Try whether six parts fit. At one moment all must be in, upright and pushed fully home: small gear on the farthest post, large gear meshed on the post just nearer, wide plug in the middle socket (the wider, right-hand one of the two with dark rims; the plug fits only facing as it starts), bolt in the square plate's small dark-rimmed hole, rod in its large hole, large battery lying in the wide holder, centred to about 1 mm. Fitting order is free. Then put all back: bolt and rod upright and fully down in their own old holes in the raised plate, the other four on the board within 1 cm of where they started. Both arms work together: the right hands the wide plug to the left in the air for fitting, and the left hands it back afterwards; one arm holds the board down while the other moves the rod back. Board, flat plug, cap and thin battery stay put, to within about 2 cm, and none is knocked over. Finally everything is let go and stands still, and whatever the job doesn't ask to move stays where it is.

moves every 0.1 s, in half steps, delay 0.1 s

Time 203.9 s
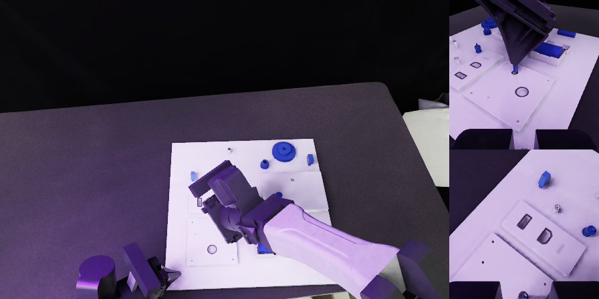C555 R502688329464582545578500563010 L478695306575537554558501419000

R494482501 L496516489491498503500
R496494499 L496516489491498503500
R499502496 L496516489491498503500
R501506494 L496516489491498503500
R501504496 L496516489491498503500
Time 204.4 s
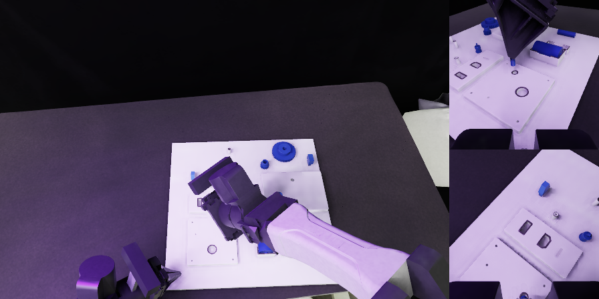C555 R501684330462580546577500564010 L478695306575537554558501419000

R500504498 L496516489491498503500
R500504498 L496516489491498503500
R502504498 L496516489491498503500
R502504498 L496516489491498503500
R502504498 L496516489491498503500
L496516489491498503500
R502504498 L496516489491498503500
R504466511500502500491 L496516489491498503500
R506426523504504503491 L496516489491498503500
R536410549500514502491 L496516489491498503500
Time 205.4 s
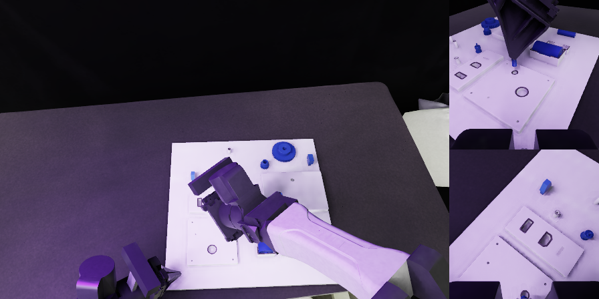C555 R502684329462581545577500564010 L478695306575537554558501419000

R561406570500524502491 L496516489491498503500
R601442583492534497491 L496516489491498503500
R623480583483540491491 L496516489491498503500
R630508582476540488491 L496516489491498503500
R627526584472540487491 L496516489491498503500
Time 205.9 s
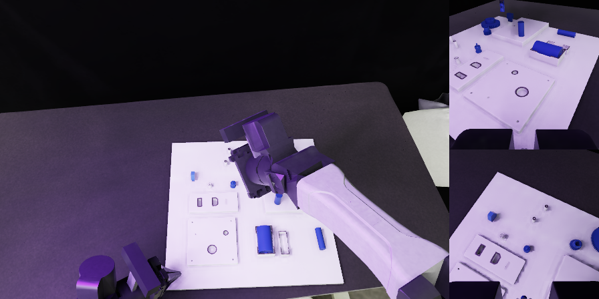C555 R517667347471580553589501546010 L478695306575537554558501419000

R617536574472538487491 L496516489491498503500
R606536564475534490491 L496516489491498503500
R578550540479526492491 L496516489491498503500
R555566524481520493491 L496516489491498503500
R534572512485514493491 L496516489491498503500
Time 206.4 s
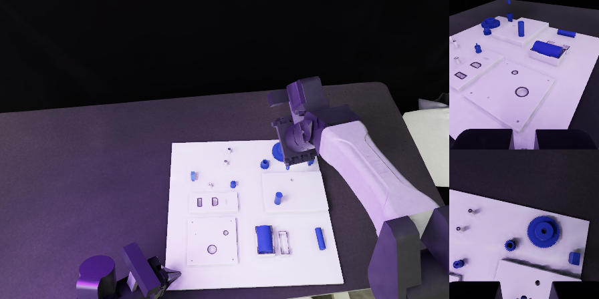C555 R540672362487587548597501524010 L478695306575537554558501419000

R522568512489510496491 L496516489491498503500
R514558511492508497491 L496516489491498503500
R510552510496508497491 L496516489491498503500
R508550510496506497491 L496516489491498503500
R509550508496506497491 L496516489491498503500
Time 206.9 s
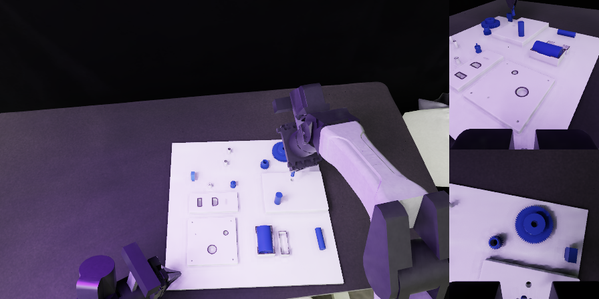C555 R543680362490590543598501521010 L478695306575537554558501419000

R509542508496506497491 L496516489491498503500
R507536507498506498491 L496516489491498503500
R506528509498506498491 L496516489491498503500
R506526509498506498491 L496516489491498503500
R506524509498506498491 L496516489491498503500
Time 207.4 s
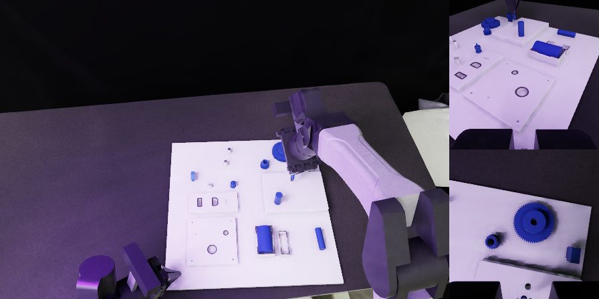C555 R543683362490590542598501521010 L478695306575537554558501419000

R506524509 L496516489491498503500
R505522507 L496516489491498503500
R503514505 L496516489491498503500
R502504502 L496516489491498503500
L496516489491498503500
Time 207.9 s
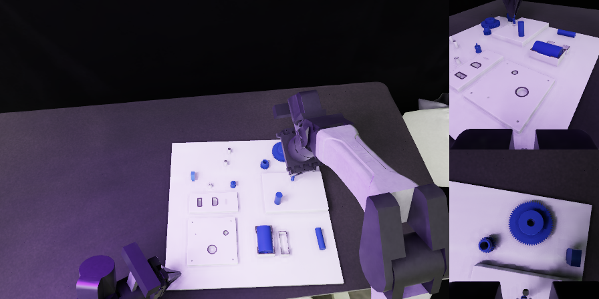C555 R543686363492591541598500519010 L478695306575537554558501419000

L496516489491498503500
L496516489491498503500
L496516489491498503500
L496516489491498503500
L496516489491498503500
R500502498 L496516489491498503500
R500506498496498499491 L496516489491498503500
R500508498 L496516489491498503500
R500508498 L496516489491498503500
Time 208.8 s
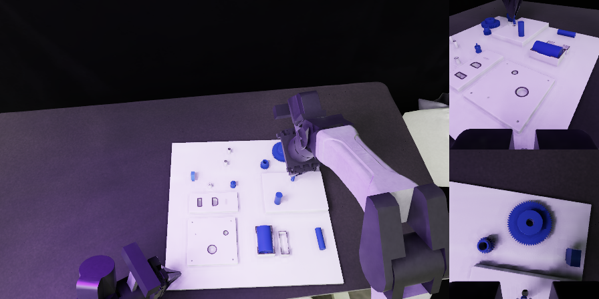C555 R544686363492591541598500518010 L478695306575537554558501419000

R500508500 L496516489491498503500
R498508500 L496516489491498503500
R498508500 L496516489491498503500
R498506500 L496516489491498503500
R498506500 L496516489491498503500
R498506500 L496516489491498503500
R498504500 L496516489491498503500
L496516489491498503500
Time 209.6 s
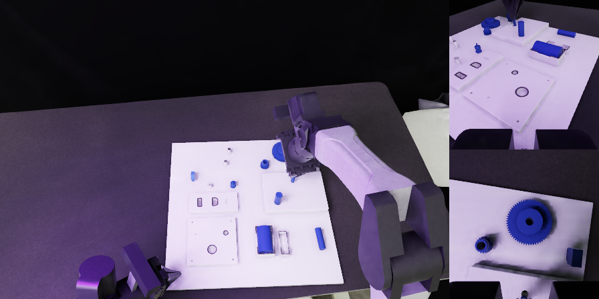C555 R544688363492591540598500518010 L478695306575537554558501419000

L496516489491498503500
L496516489491498503500
L496516489491498503500
L496516489491498503500
L496516489491498503500
L496516489491498503500
L496516489491498503500
R500502502 L496516489491498503500
R500504502 L496516489491498503500
R499504504 L496516489491498503500
R501506506 L496516489491498503500
R501506508 L496516489491498503500
R501508508 L496516489491498503500
R501508506 L496516489491498503500
R501508504 L496516489491498503500
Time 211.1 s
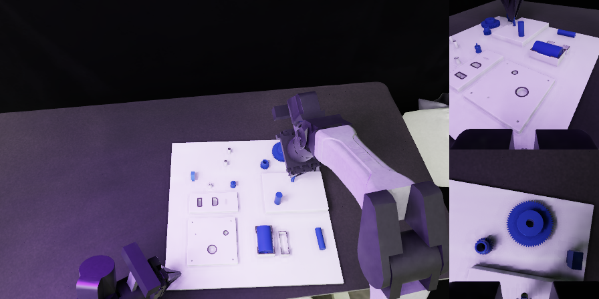C555 R544688364492591540598500519010 L478695306575537554558501419000

R501508504 L496516489491498503500
R501508504 L496516489491498503500
R502508502 L496516489491498503500
R500506498 L496516489491498503500
R501496496 L496516489491498503500
R501496496 L496516489491498503500
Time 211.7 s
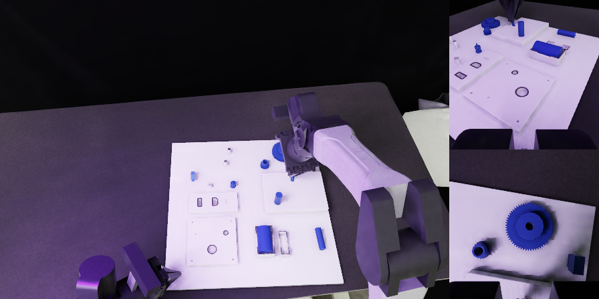C555 R544689365492591540598500519010 L478695306575537554558501419000

R501496496 L496516489491498503500
R501496496 L496516489491498503500
R501496496 L496516489491498503500
R501496496 L496516489491498503500
R501496496 L496516489491498503500
R501496496 L496516489491498503500
R501496496 L496516489491498503500
R501498496504500503491 L496516489491498503500
R501498494509500504491 L496516489491498503500
R501498494513500504491 L496516489491498503500
R499498494516500503491 L496516489491498503500
R499498494514500502491 L496516489491498503500
R499500494514500502491 L496516489491498503500
R499502494512500502491 L496516489491498503500
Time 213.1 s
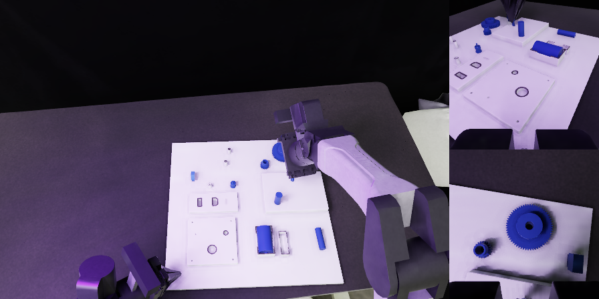C555 R544689364491587548598500519010 L478695306575537554558501419000

R499506494508500501491 L496516489491498503500
R498504498506500501491 L496516489491498503500
R498502500 L496516489491498503500
R498500500 L496516489491498503500
R498498500 L496516489491498503500
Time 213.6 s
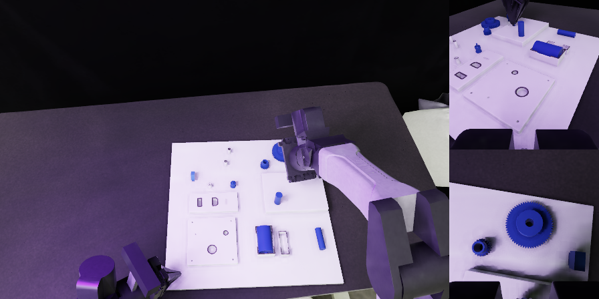C555 R544691363490586550598500519010 L478695306575537554558501419000

L496516489491498503500
L496516489491498503500
L496516489491498503500
L496516489491498503500
L496516489491498503500
L496516489491498503500
L496516489491498503500
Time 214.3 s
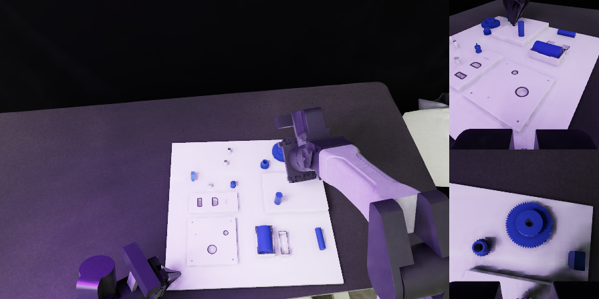C555 R544691363490585551598500519010 L478695306575537554558501419000

L496516489491498503500
L496516489491498503500
L496516489491498503500
L496516489491498503500
L496516489491498503500
L496516489491498503500
R500494500500500500519 L496516489491498503500
R500488500500500500519 L496516489491498503500
R500488500500500500518 L496516489491498503500
R500488502 L496516489491498503500
